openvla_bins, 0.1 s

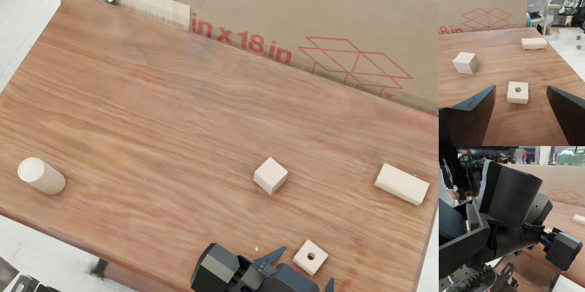R 92 139 618, 51 -47 72, 82 52 -24, 57. Camera 667, 0 -43 -91

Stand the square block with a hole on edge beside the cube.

129 127 133 128 127 127 168
